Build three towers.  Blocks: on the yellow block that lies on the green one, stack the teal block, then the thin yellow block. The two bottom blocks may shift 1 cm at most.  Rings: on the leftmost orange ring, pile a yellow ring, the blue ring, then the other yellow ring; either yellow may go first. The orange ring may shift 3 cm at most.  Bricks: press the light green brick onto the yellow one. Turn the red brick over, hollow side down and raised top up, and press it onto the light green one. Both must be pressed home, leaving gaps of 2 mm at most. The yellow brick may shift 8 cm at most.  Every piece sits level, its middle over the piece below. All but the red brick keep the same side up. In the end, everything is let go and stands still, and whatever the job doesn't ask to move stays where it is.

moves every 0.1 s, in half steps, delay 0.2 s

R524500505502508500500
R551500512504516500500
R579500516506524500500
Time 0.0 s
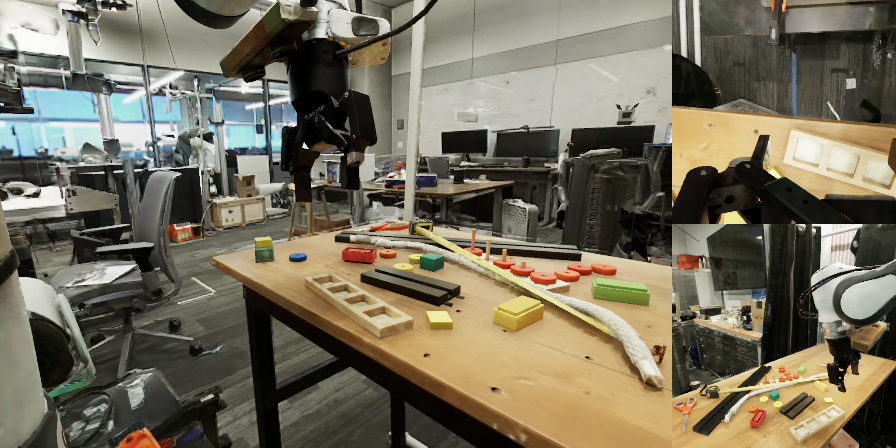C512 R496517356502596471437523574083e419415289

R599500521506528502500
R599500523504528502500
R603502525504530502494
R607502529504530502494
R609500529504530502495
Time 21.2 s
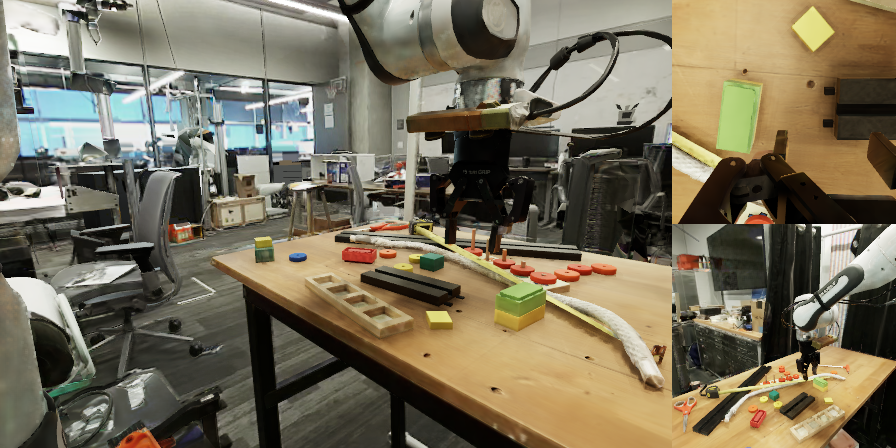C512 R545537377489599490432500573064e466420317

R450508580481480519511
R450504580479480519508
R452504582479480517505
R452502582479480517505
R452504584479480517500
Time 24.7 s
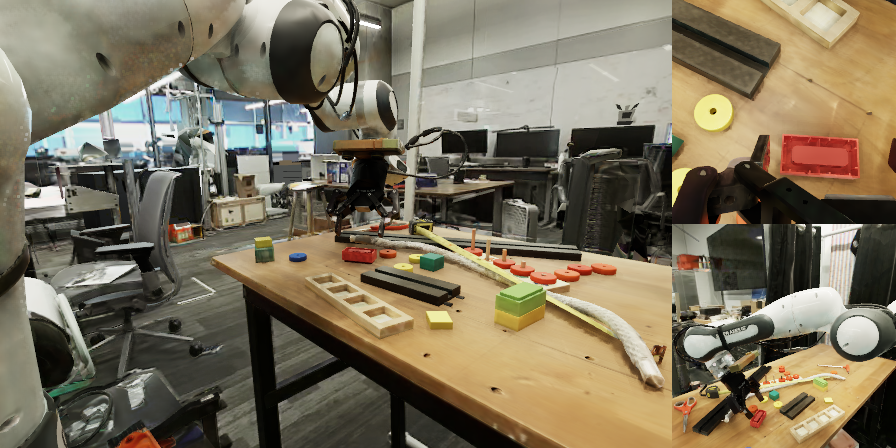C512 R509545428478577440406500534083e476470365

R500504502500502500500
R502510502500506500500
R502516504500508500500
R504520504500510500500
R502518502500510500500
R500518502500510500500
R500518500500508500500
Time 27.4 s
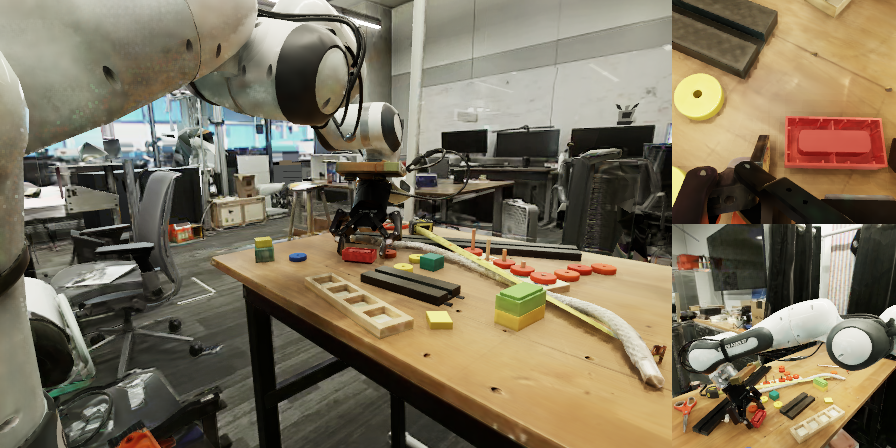C512 R509556428476577441408501538083e477475366

R500494498
hold
hold
hold
hold
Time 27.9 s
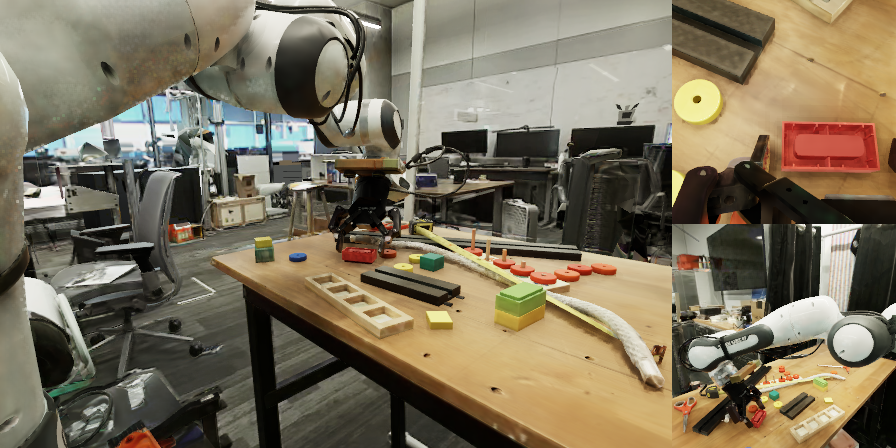C512 R509554428476577441408500539083e477474365

hold
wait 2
R500502502502500500460
R500502502502500500460
R500500500500500500460
R500498498500500502460
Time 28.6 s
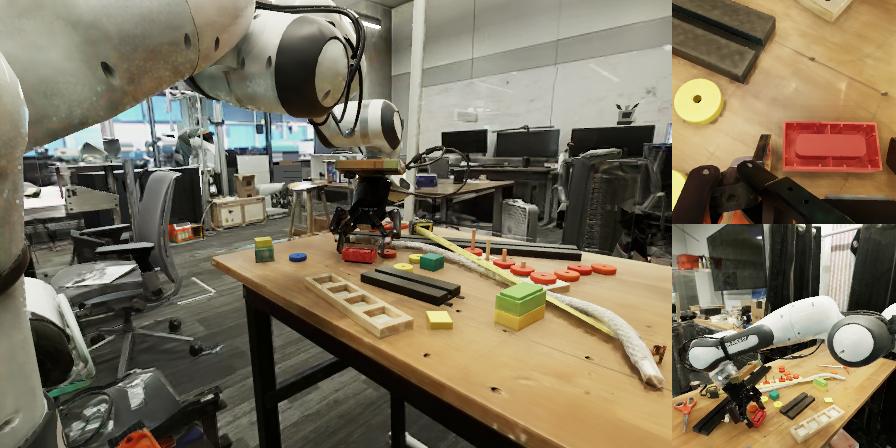C512 R509555428476577441408500539076e477473365

R500498498500500502460
R500500498500500502460
R500500498500498500460
hold
hold
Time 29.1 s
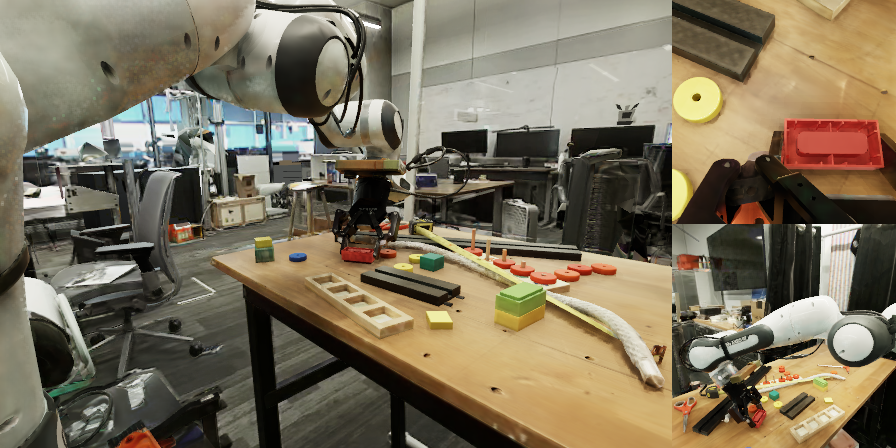C512 R509555428475577441408500539064e478473365

hold
hold
R502482502506494498490
R502466502512490495490
R502458500524482491490
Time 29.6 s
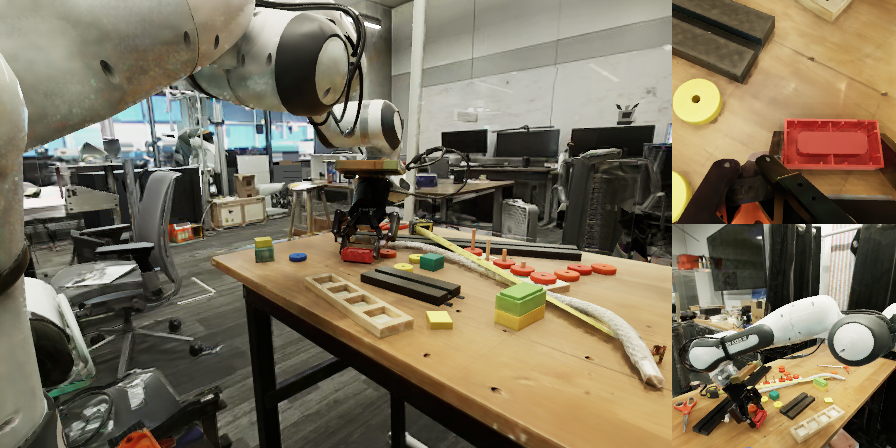C512 R509555428476577441408500539064e477471365

R502452494531476488490
R497452484537470488490
R495454474537468486490
R492458468537466486490
R490462466539464486490
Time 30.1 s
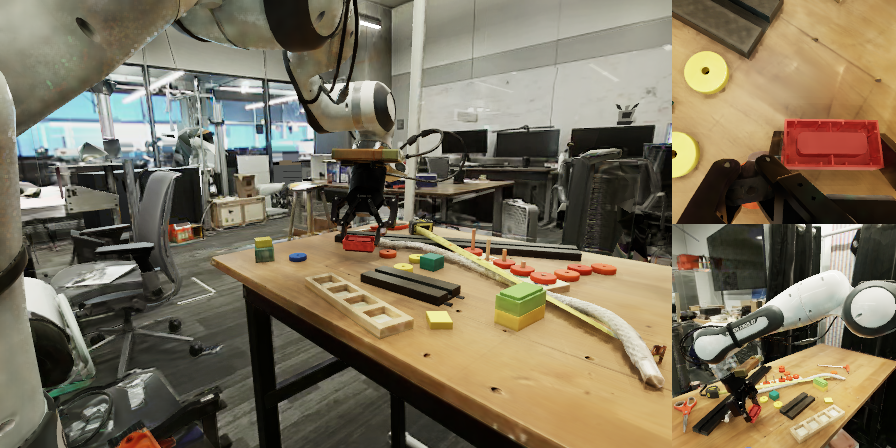C512 R510549433484588456404498529064e476455357

R488466469539464488490
R489466471540464490490
R485466473542464492490
R479466477542464496490
R471468479544466498490
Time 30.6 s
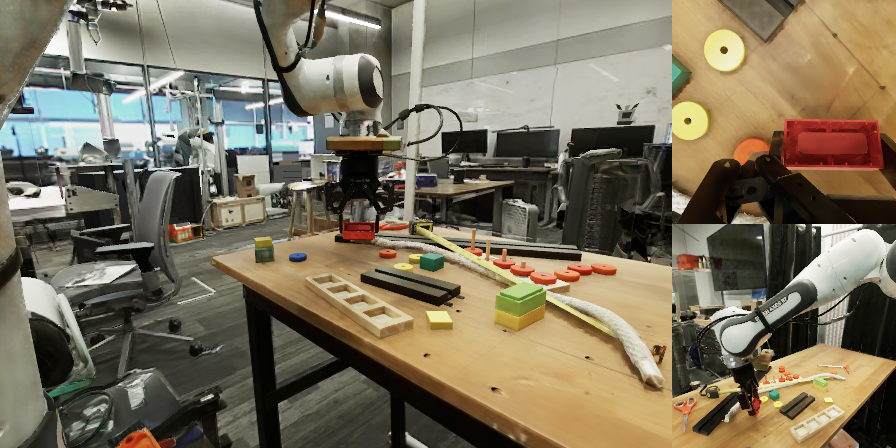C512 R510543431497598480400499510064e470434341

R467470480544466500490
R463478482544466502490
R461486482544466504490
R461496484542466504490
R465504488542466504490
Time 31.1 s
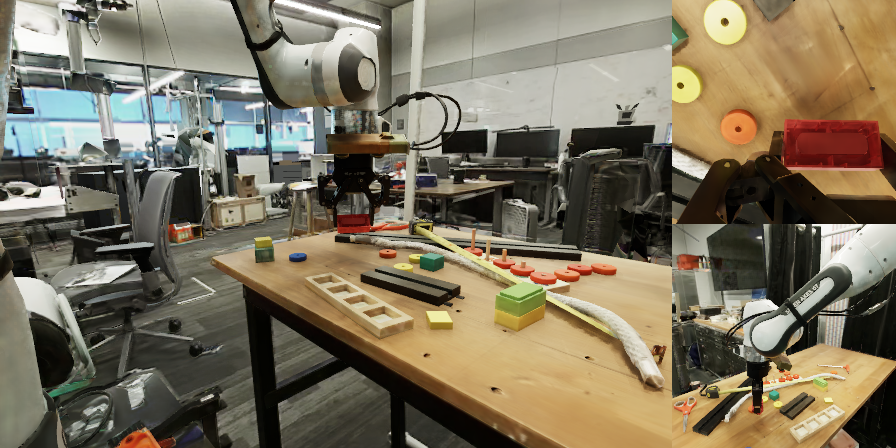C512 R506539429497600508401498490064e462422327

R470512491542466506490
R474514497542466508490
R480518503543466510490
R484518509545466510490
R487518515545464512490
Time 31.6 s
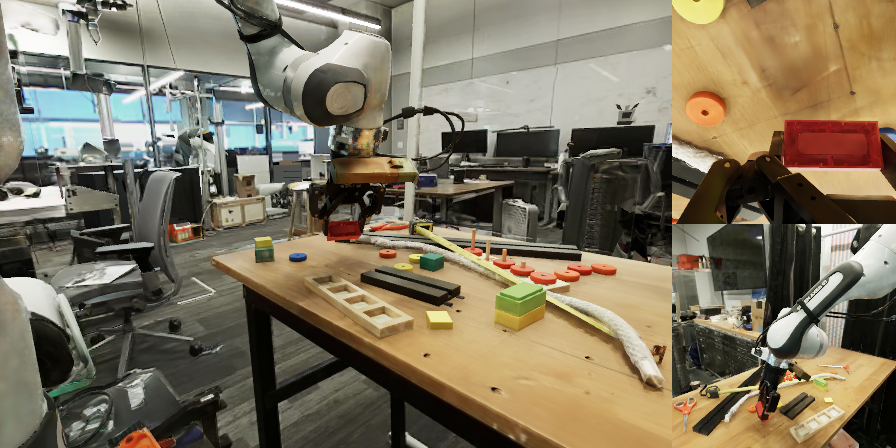C512 R501542426487593534404497471064e458419320

R489520523545464516490
R487522531545464520490
R486520537545462526490
R488516543543466526490
R494510548541470524490
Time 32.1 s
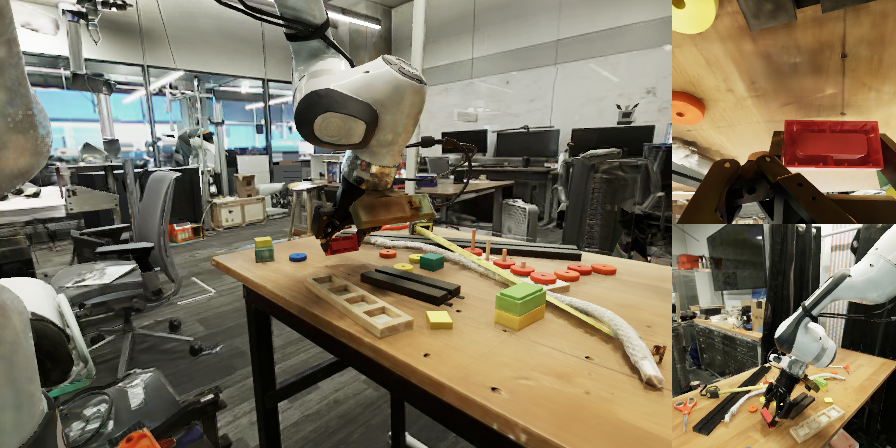C512 R499548422473582551411499454064e465420318

R496504552537476522490
R496496552531480519490
R496490550523486515490
R496486548518490509490
R494486542514492507490
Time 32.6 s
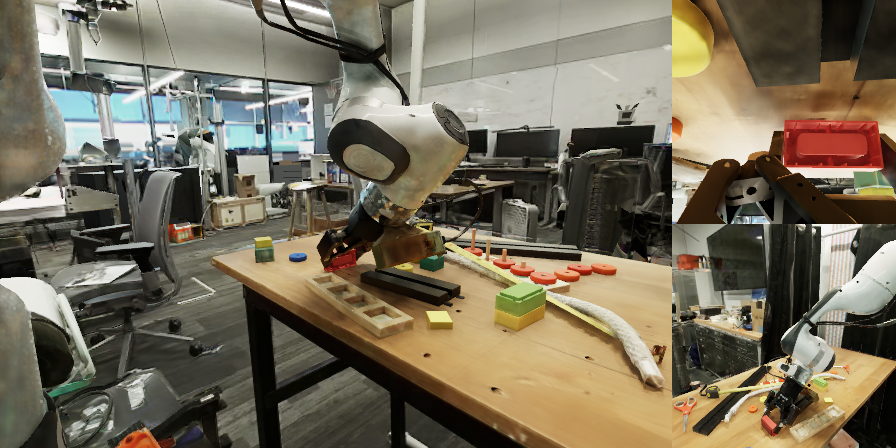C512 R499554422457570558419498442064e478426316

R494488538512494505490
R494490536510494506490
R494492536510494506490
R494494536510494506490
R494496536510494506490
R494498536510494506490
R494500536510494506490
R494500534510494506490
R494500534510494506490
R494500534510494506490
